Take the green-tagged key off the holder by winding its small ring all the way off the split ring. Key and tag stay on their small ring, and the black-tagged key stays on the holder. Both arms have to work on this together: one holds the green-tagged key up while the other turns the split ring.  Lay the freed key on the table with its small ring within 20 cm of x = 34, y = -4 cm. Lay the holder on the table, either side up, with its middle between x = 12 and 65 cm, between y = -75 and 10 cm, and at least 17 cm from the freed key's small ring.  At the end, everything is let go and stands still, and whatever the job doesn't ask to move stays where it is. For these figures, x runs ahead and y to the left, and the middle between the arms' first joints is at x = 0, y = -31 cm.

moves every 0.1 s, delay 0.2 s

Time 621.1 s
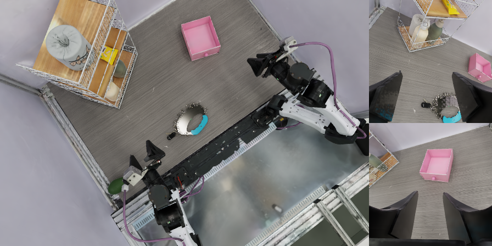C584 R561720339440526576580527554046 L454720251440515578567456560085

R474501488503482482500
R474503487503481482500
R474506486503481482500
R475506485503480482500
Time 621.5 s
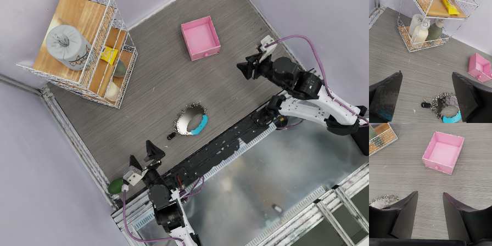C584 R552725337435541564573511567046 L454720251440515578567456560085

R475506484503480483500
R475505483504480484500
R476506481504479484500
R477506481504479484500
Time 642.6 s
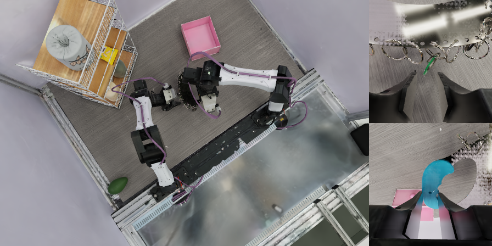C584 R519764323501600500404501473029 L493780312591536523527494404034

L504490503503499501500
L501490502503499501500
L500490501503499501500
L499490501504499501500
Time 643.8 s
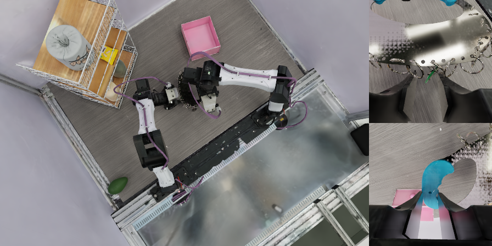C584 R519764323501600500404501473029 L495777313590536526528497404034

L500503499
L500502499
L500502500
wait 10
L499501500500500500495
L500501500500500500495
L500501501500500500495
L500501501500500500495
L500501500500500500495
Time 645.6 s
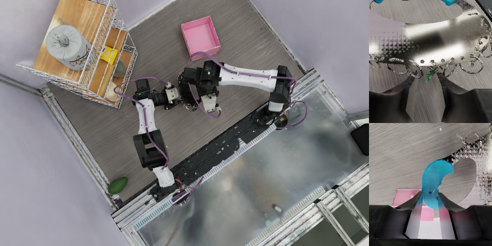C584 R519764323501600500404501473028 L495777313590536525528497404030

L500500500500500500495
L500500500501500500495
L500500500500500500495
L500500500500500500495
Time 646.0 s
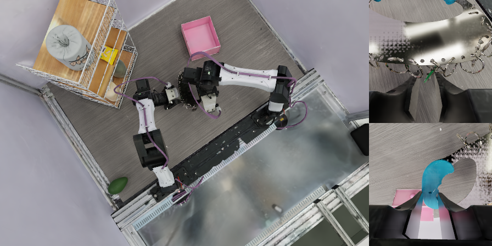C584 R519764323501600500404501473028 L495777313590536525528496404024

L500500500500500500495
L500500500500500500495
L500499500500500500495
L500499500500500500495
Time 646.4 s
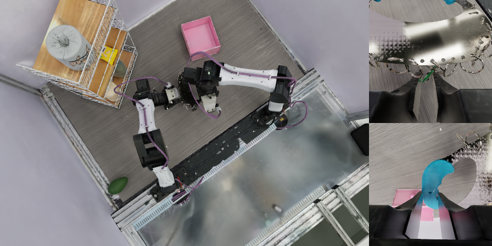C584 R519764323501600500404501473028 L495777313590536525528496404018

L500500500500500500495
L500500500500500500495
L500500500500500500495
L500500500500500500495
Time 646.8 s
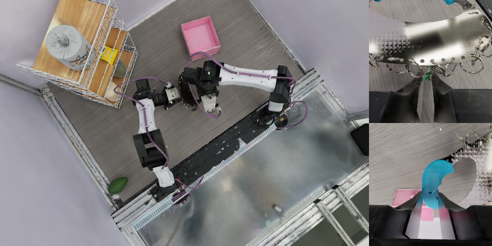C584 R519764323501600500404501473028 L495777313590536525528496404010

L500500500500500500495
hold
hold
hold
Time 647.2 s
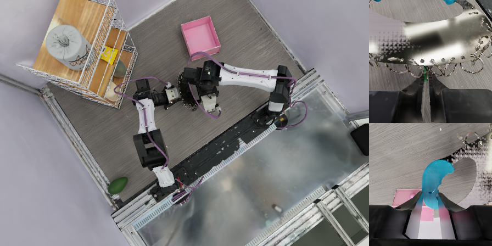C584 R519764323501600500404501473028 L495777313590536525528496404004

L500500500500500500508
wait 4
L497495495
L493491491
L491487489
L489482488
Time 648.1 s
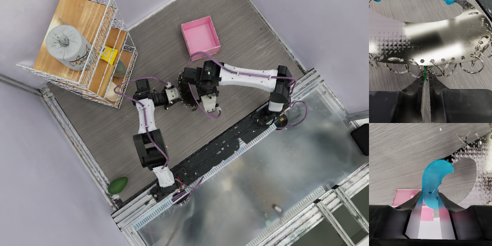C584 R519764323501600500404501473028 L495777312590536525528496404004

L488477491
L488472494504500501500
L489471495505500501500
L489471494505500501500
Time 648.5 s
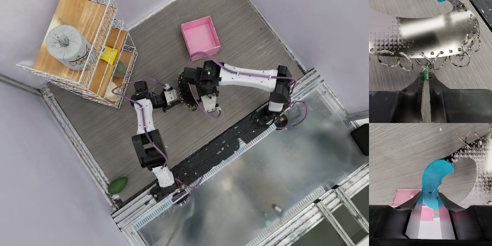C584 R519764323501600500404501473028 L493776309591536523528493404004

L481468497505500501500
L472465501504500501500
L471463501504500501500
L475472494
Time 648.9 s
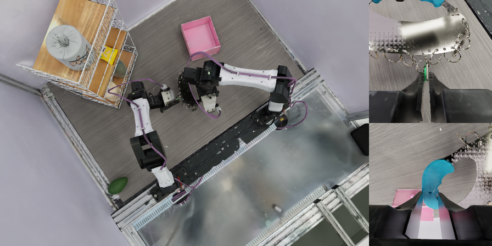C584 R519764323501600500404501473028 L490771309591535524527495404004

R503500500 L484480487497500499500
R509500500500500496490 L486477488
R511500501500500495490 L488470492
R513500502500500494490 L490465495
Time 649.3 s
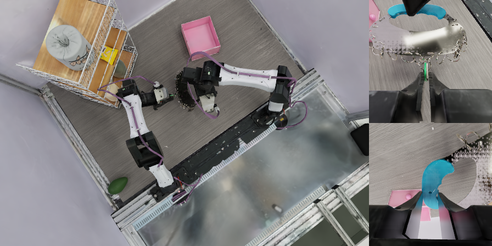C584 R516764322497600499404497473028 L485764310591535524527497404004

R515501503501500493490 L495463497
R516503502501500493490 L499462498
R516503502501500493490 L505462499
R512503502501500495490 L510462500
